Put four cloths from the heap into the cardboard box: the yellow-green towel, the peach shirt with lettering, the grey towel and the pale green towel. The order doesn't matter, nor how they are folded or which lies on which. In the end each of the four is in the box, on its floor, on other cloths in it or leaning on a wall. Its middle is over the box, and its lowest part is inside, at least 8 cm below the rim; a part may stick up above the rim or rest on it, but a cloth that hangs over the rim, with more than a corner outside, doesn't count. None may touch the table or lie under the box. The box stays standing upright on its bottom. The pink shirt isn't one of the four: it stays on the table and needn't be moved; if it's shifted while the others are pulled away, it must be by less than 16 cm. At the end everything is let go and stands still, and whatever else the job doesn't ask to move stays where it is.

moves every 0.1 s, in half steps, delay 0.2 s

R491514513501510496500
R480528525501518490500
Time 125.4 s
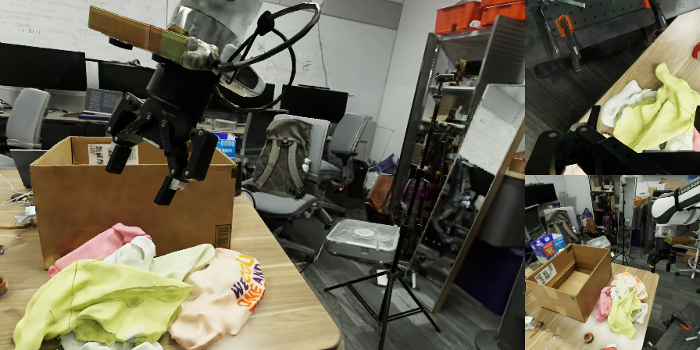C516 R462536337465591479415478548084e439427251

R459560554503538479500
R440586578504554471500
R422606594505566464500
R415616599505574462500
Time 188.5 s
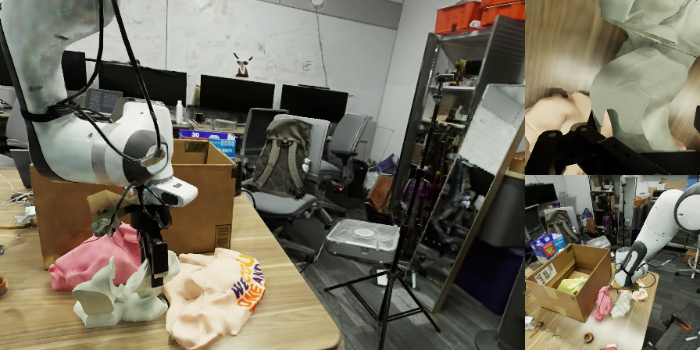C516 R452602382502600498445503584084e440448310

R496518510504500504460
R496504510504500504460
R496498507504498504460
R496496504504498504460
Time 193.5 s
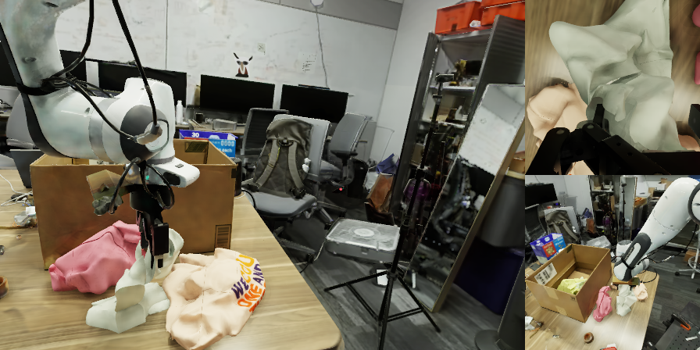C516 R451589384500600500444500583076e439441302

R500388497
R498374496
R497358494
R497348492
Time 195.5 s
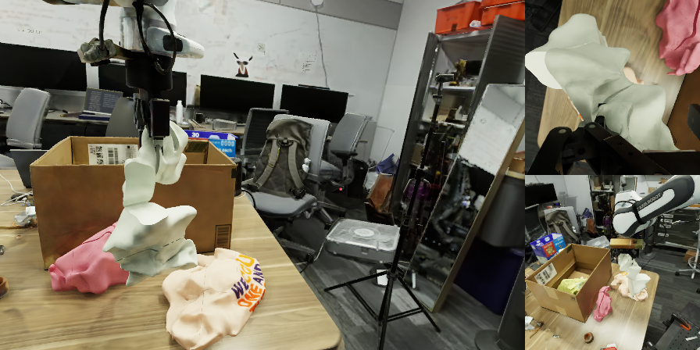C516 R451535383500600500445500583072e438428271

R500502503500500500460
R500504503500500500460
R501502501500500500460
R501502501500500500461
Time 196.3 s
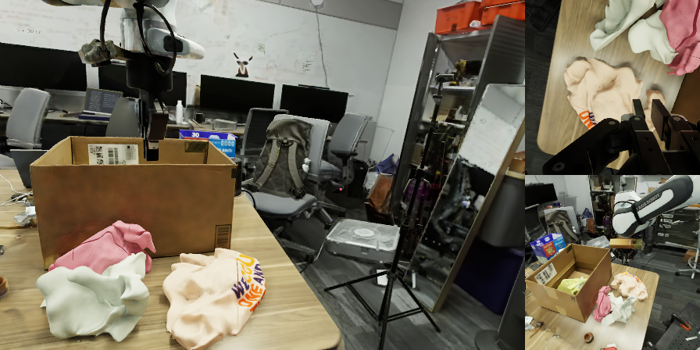C516 R451536384500600500445500583002e438428272

hold
hold
R484520494501500501516
R468542487501498501516
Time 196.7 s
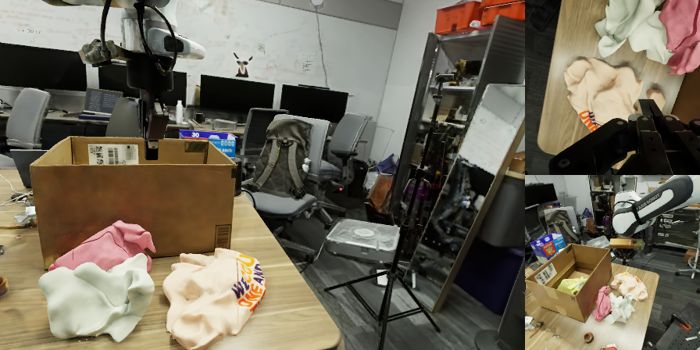C516 R451536384500600500445500584000e438428272

R437584475501496501540
R411618465501496501539
R403628461501496501540
R407624459501498501540
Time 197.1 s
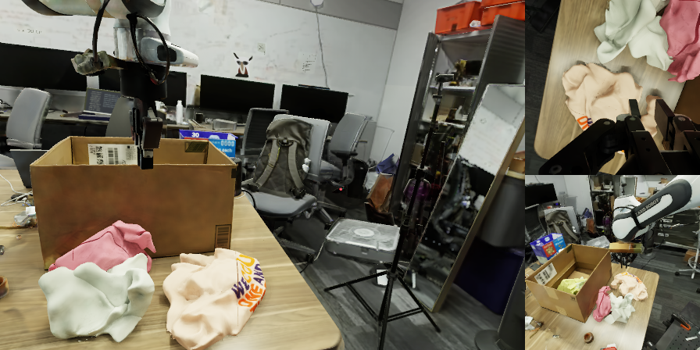C516 R446544382500600499443501582027e438428273

R429594468503498500540
R449568475503500500540
R472536486504500501531
R488516492504502501522
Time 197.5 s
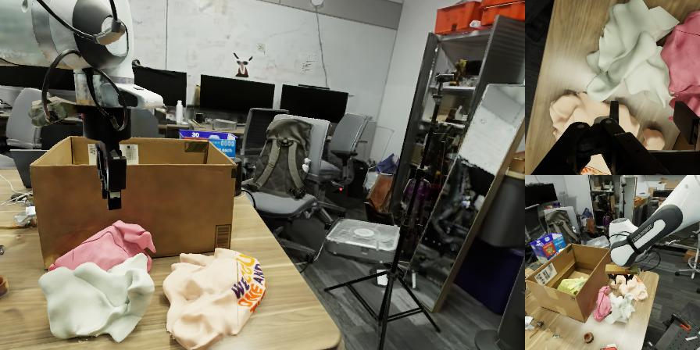C516 R433560376500600499441501581061e436429277

R496506496504502501514
R497502497503502500505
R496502496
R496502496
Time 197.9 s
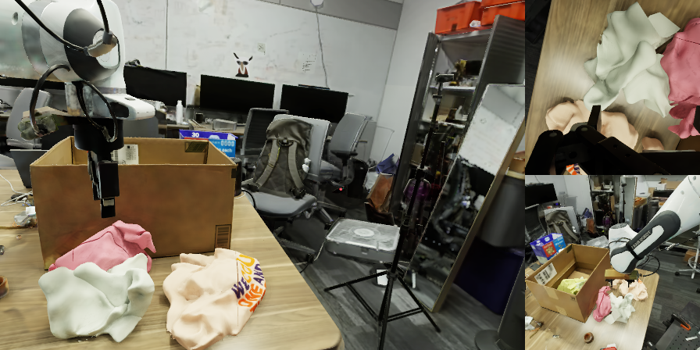C516 R432562376500600499441501581083e435430279

R497502494
R498502496
R501500496
R503496497
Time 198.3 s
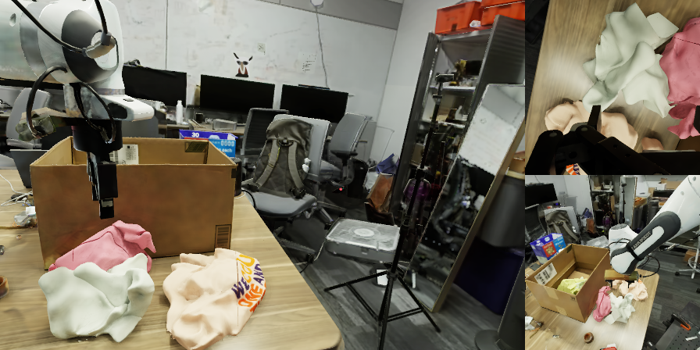C516 R432563376500600500442500581083e435430278

R503496497
R501496499
R501496499
hold
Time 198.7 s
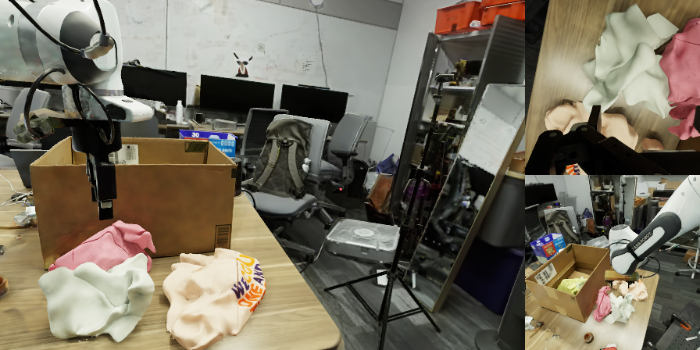C516 R432563376500600500442500582083e435430278

hold
hold
hold
hold
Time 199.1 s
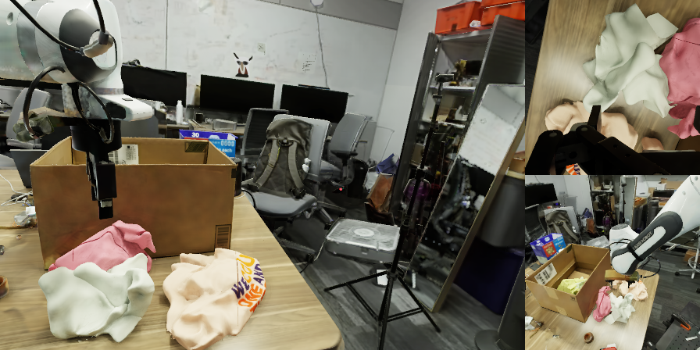C516 R432562375500600500442500582083e435429278

R507506501496510499500
R514512502493520499500
R526524504486538498500
R534534507480550498500
R540540512474560498500
R543544518472564498500
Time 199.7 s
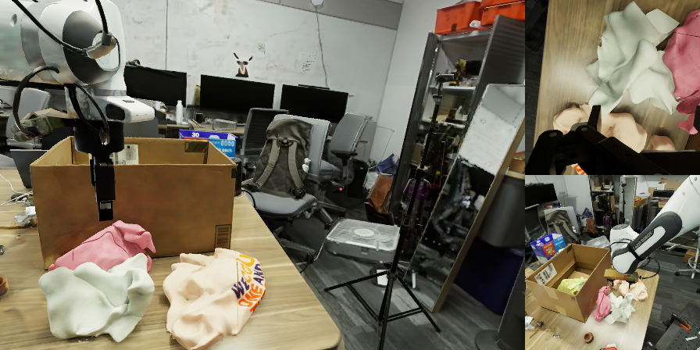C516 R434564375500600498455502589083e436430280

R542546522472566498500
R539546522470566500500
R535546524472566501500
R534546522472568501500
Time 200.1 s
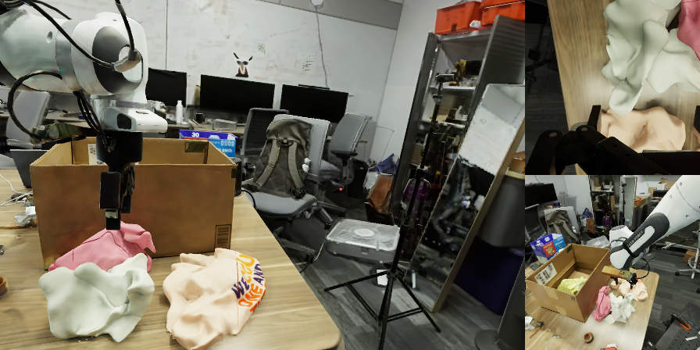C516 R442570375499599485490515598083e437434289

R529542524475562501500
R526540521475558501500
R517532520479546502500
R511526518483536504500
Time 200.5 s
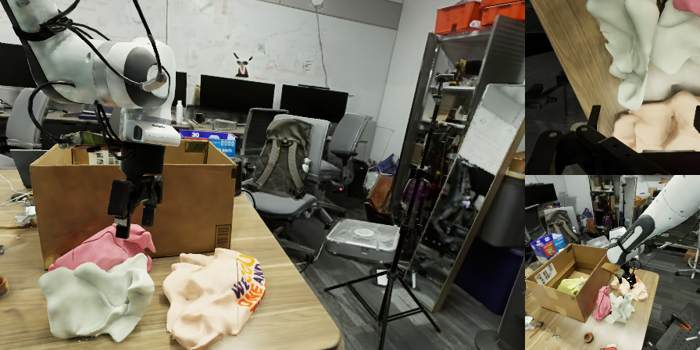C516 R448574376495597477517524596083e438437296

R501516517487522505500
R496510513490514505500
R492504512493508505500
R489502509493504505500
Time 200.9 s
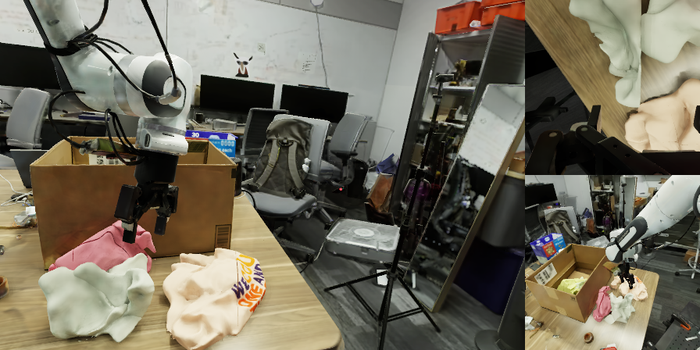C516 R450577377492596473530528591083e439440301

R490502508495504506500
R490504508495504506500
R493504507496502504500
R495506506
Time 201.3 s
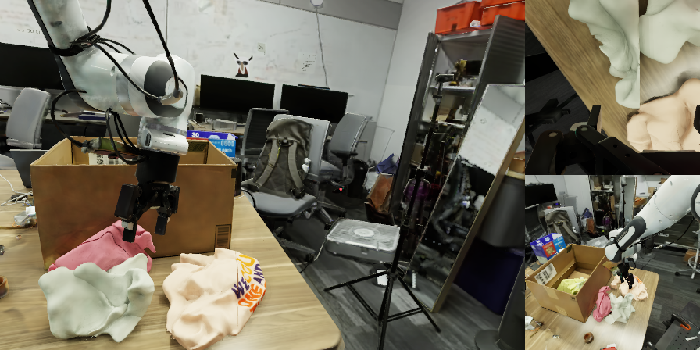C516 R449577378490595472532530590083e439441302

R497504503
hold
hold
hold
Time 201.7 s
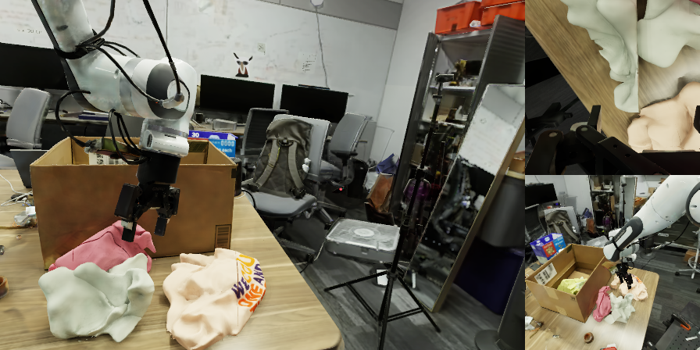C516 R449578379490595470533531589083e439442304

hold
hold
hold
hold
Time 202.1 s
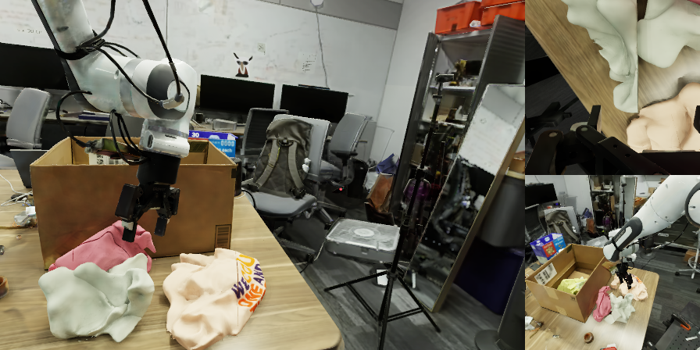C516 R449578379489595470532531589083e439442304

hold
hold
hold
hold
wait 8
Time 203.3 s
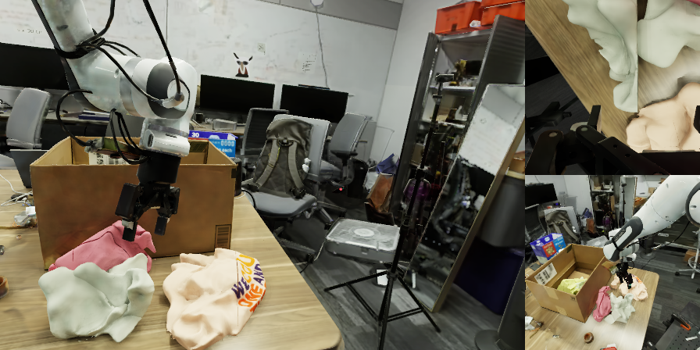C516 R449577378489595471532531590083e439442304

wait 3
R493520493
R484542485
R476572476
R473598473
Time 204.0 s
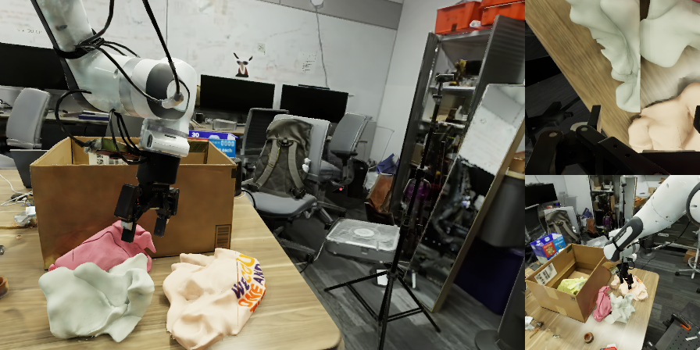C516 R448579376489595469532533589083e438442304

R478610477
R485612481
R490600488
R494586495
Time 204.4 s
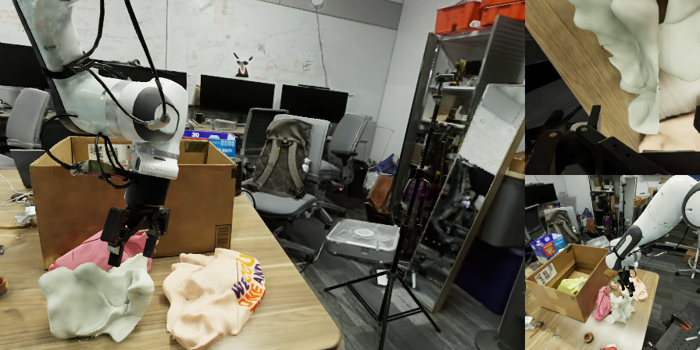C516 R445591371489594469532533589083e438444307

R496572499
R496562502
R496544507504500498460
R496530510504500498460
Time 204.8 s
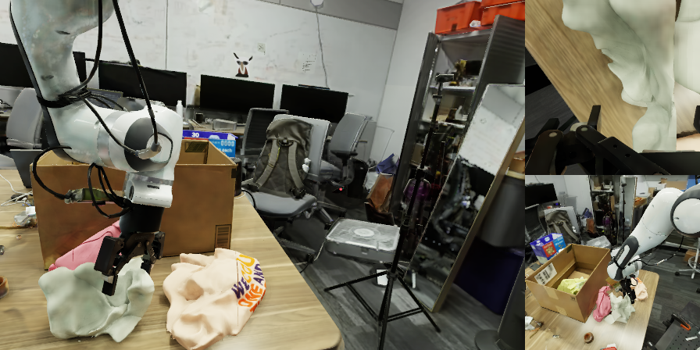C516 R444600368489594469532533589083e438448311

R498520514504498498460
R498514514504498498460
R499512516504498498460
R499512516504498498460
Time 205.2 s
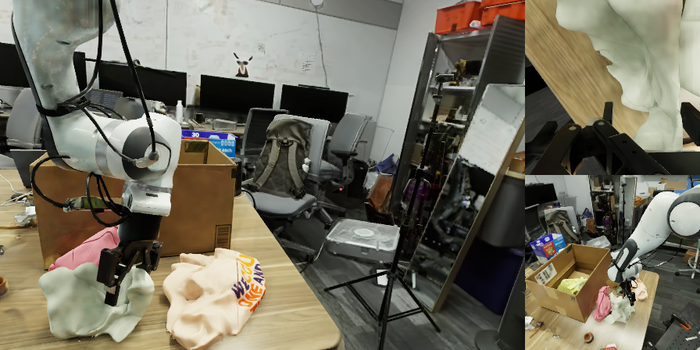C516 R444602368489594469532533589049e437449312

R499512513504500498460
R501512511503500500464
R499512510503500500473
R499510507501500499482
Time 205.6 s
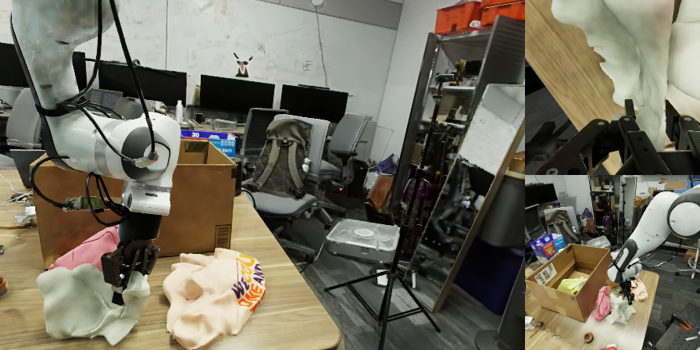C516 R444602368489595470532532589017e437449312

R499508507501500499488
R500504506500500500489
R500500506500500500489
R502498504
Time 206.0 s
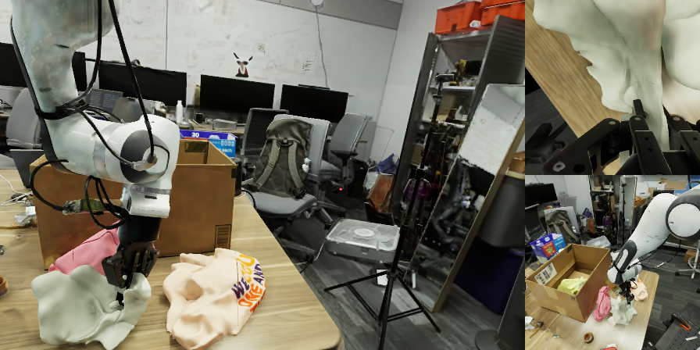C516 R443604369490595471532531590011e437450313

hold
hold
hold
hold
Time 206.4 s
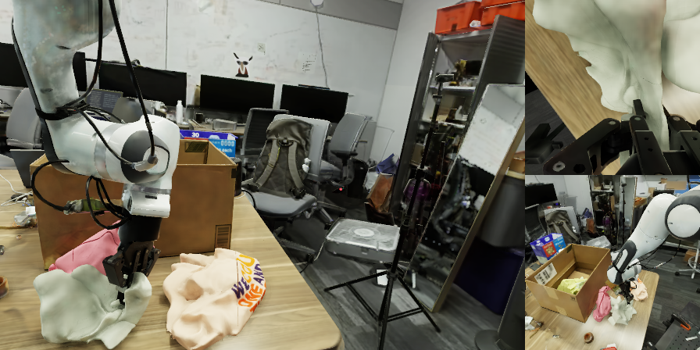C516 R444604370490595471532531590011e437450313

hold
R500482497
R500466497
R500444497
R500426494
R501412490
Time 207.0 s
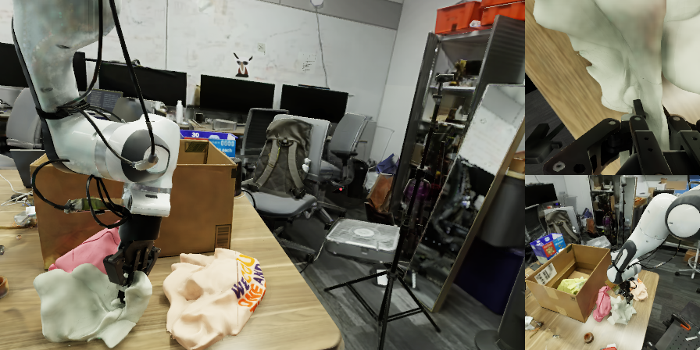C516 R443603370490595471532530590011e437449312

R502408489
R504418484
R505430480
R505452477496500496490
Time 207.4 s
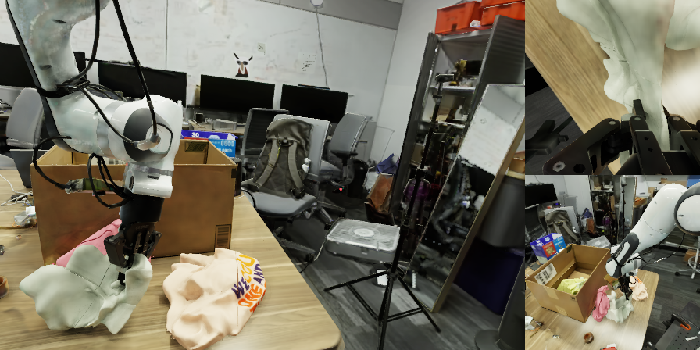C516 R443592372488595472532530590009e437445308

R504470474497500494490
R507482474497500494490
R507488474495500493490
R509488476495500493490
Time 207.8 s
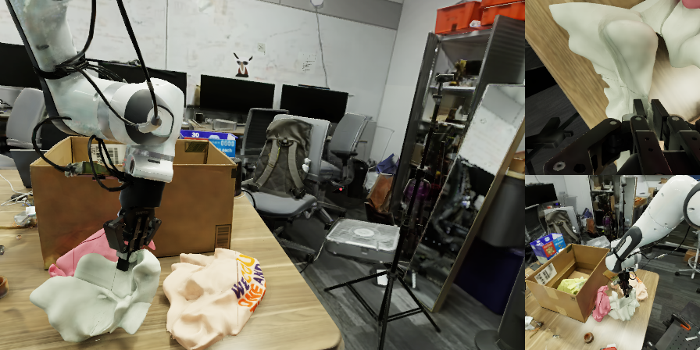C516 R443588372487595472531530590009e437443305

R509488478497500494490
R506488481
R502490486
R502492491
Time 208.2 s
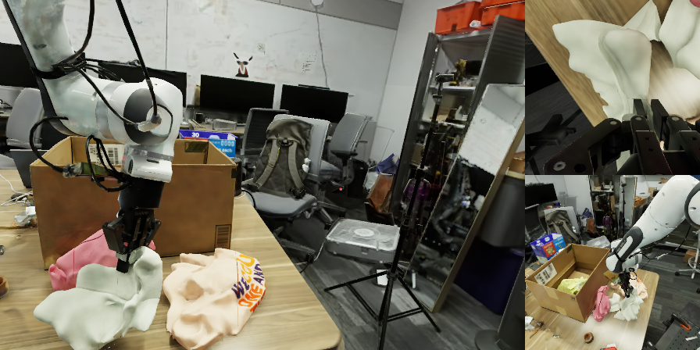C516 R443587370489595471532531590009e437442304

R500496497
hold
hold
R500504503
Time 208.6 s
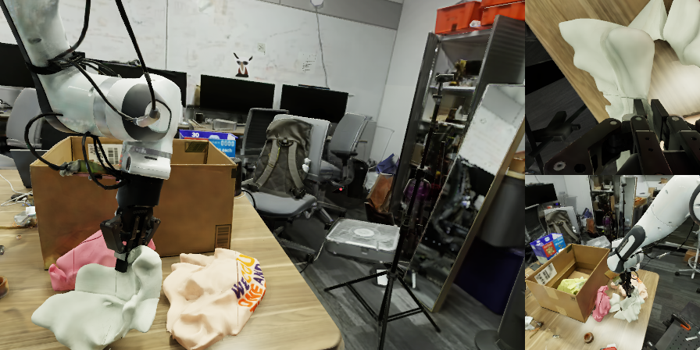C516 R444586369490595471532531590009e437441302

R500504503
R500504503
R500504503
R500504503
R500504503
R500504503
R500504503
R500504503
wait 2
R499500504
R500500506
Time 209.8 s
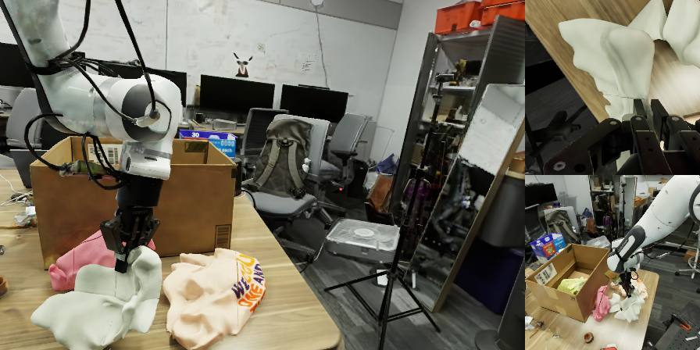C516 R444586369490595471532531589009e437441302

R500500506
hold
hold
hold
hold
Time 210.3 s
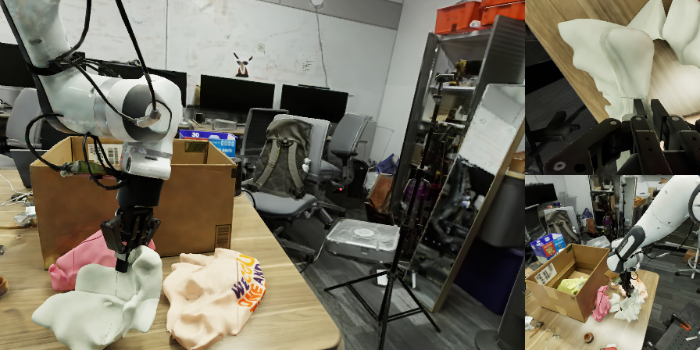C516 R444586369490595471532531589009e437441303

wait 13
R499484499497496492490
R501468499492492482490
R503448497489490471490
R503434497487490464490
R503424497488490459490
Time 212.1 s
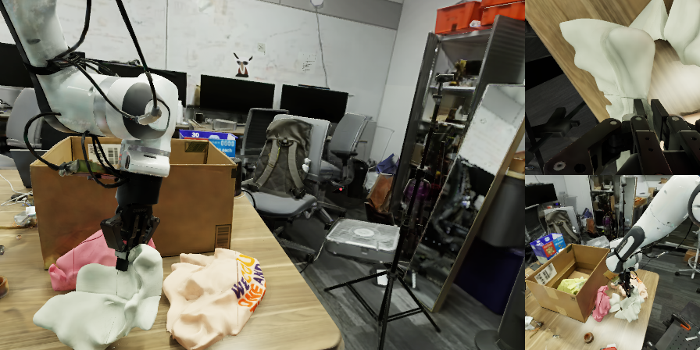C516 R444584370495595468531532590009e436441302

R507420495488490459490
R510420495488490457490
R513422495488490457490
R511432497491490462490
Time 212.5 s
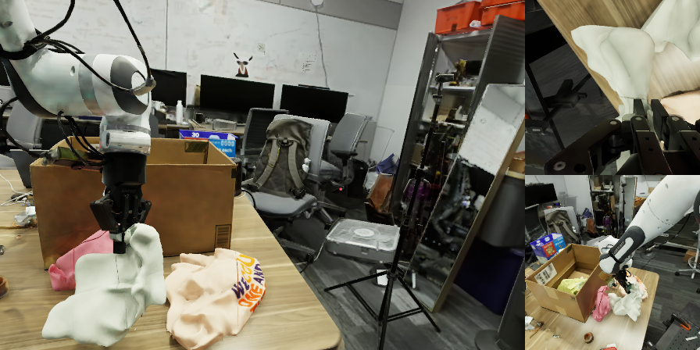C516 R443575370515591462530532590009e432440300

R511442497491492468490
R511460497496496478490
R513474498498498485490
R513484498501500490490
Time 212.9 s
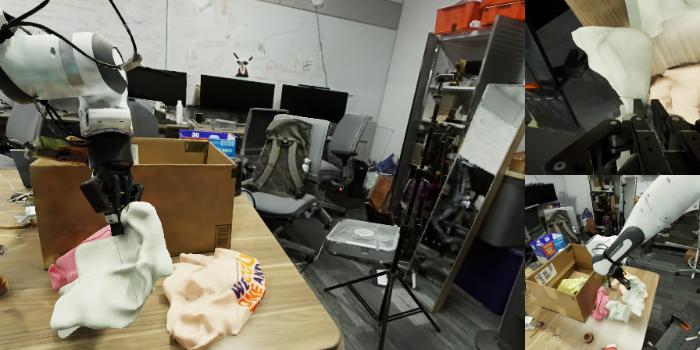C516 R443567369530586459530532590009e429439299

R513488498501500493490
R510488498501500493490
R510490498501500493490
R504490498
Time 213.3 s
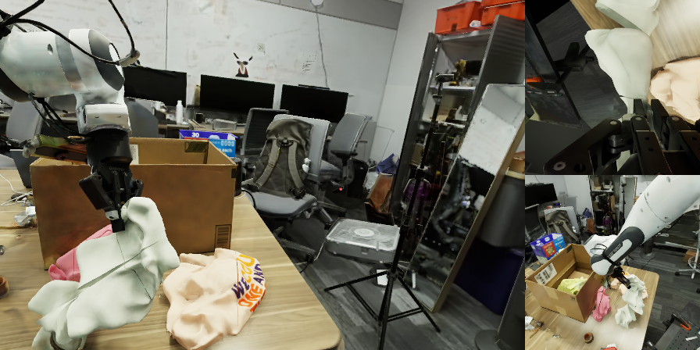C516 R444566369532585458531532590009e428439299

R501492499
R500494497
R501496499
hold
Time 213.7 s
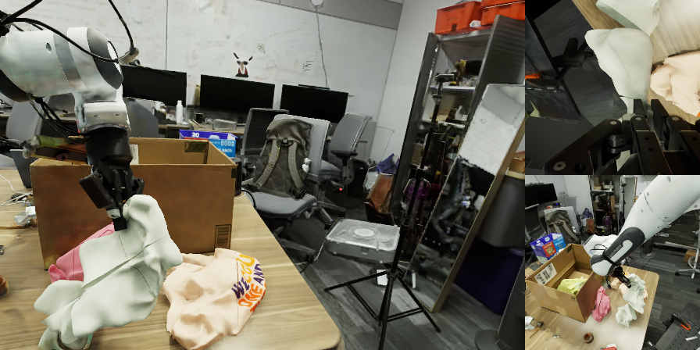C516 R444565369534584459532531590009e428439299

hold
hold
hold
hold
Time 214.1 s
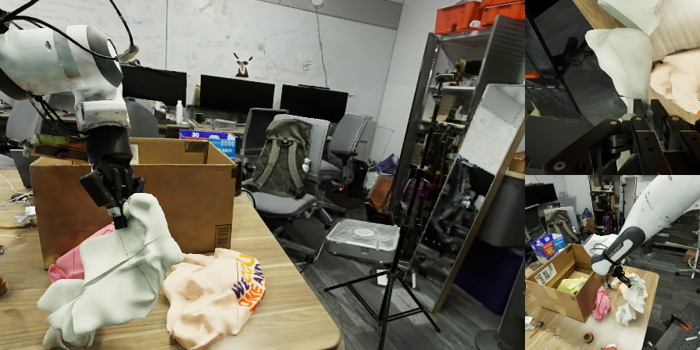C516 R445565369534584459532531590009e428438298

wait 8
R499476501500494500490
R497454503500490500490
R496422504499482501490
R493396505500476503490
R493382507500472503490
R493376507500470503490
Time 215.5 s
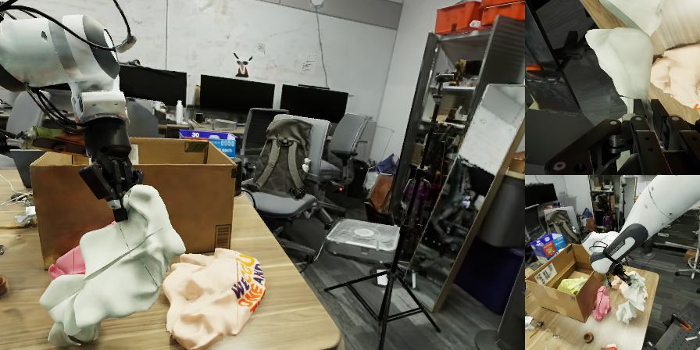C516 R445557370537584461527530591009e429436294

R493378507499470501490
R493382507497470503490
R493386510496470502490
R493390510497472500490
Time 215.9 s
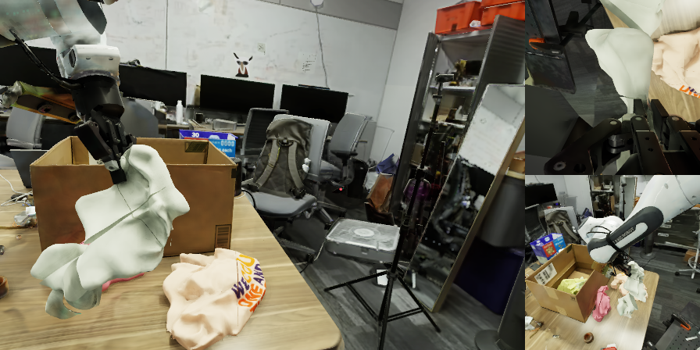C516 R444539370542585467514530594009e430432285

R495410512497476500490
R495428509497480500490
R496456507496486502490
R498478509496490502490
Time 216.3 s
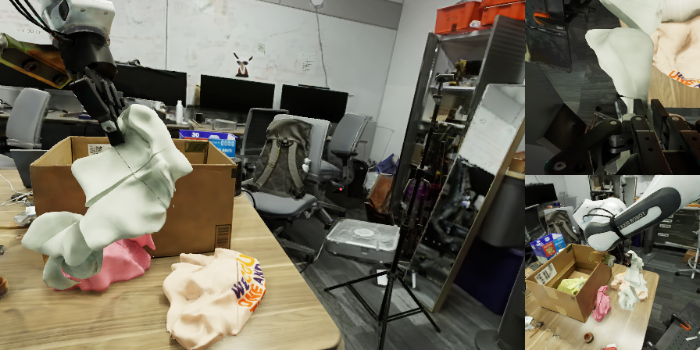C516 R444525371545585472503529596009e432430278

R498490509497494500490
R498496509
R498496509
R498496509
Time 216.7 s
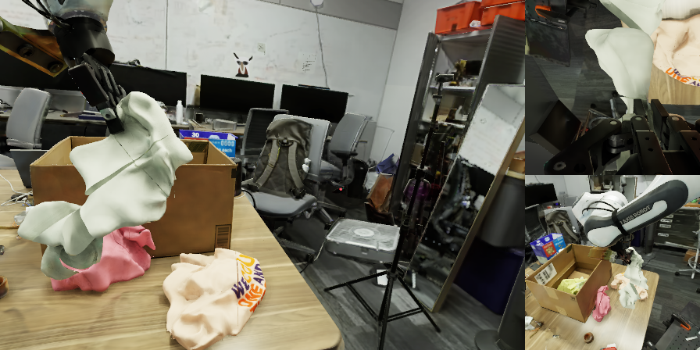C516 R444522371545585473501530596009e432429276

R498496509
R499498507
R500500506
R500502506
R500502503
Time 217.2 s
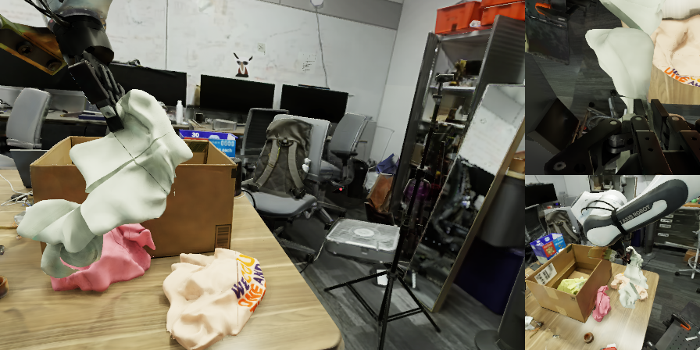C516 R443522371546585474499530595009e432429276

hold
hold
hold
hold
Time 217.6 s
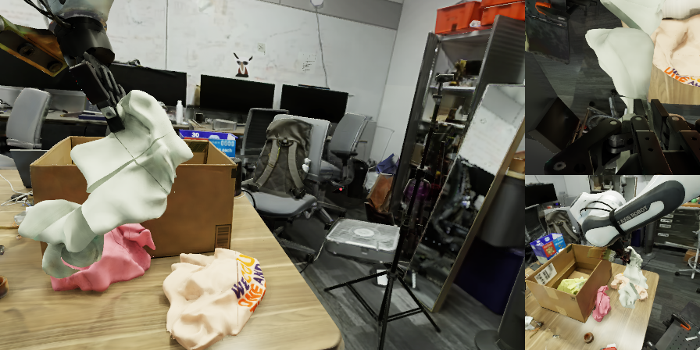C516 R443522372546585473499531595009e432429277

hold
R499476501503498500490
R497452503507496501490
R493408507513492501490
R493376507519488503490
R490352508523486505490
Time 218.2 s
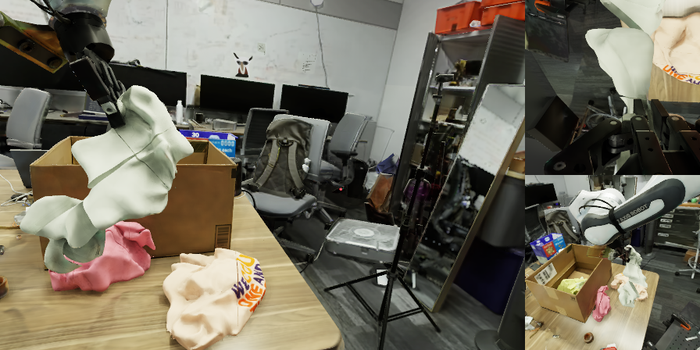C516 R443518373547585475498529596009e432429275

R490344508526484504490
R490350520527484503490
R486358536527482503490
R485380567528482502490
